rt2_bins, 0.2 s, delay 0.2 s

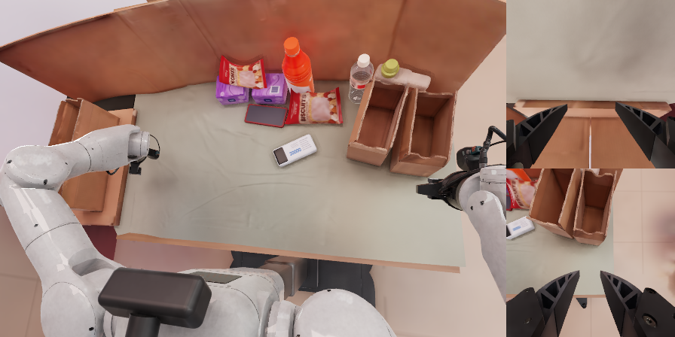R 257 -428 295, 26 -1 -97, 0 -100 0, 33. L 391 541 88, 2 56 -83, -100 -1 -3, 89. Camera 146 -202 978, 22 28 -93, 6 -96 -28

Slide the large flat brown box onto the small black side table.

1 128 128 128 128 128 128 160 128 128 128 128 128 128 1
